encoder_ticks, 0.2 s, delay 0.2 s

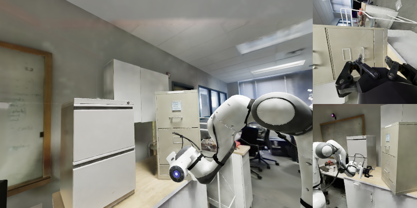R joints -16 1 16 -136 -105 123 48, 597 -162 221, 54 -80 -27, -13 24 -96, 88. Camera 50 514 591, 77 -64 7, -64 -77 -4
1870,2060,2234,506,856,3448,2596,88

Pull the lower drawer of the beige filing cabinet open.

1852,2144,2207,554,662,3415,2689,88
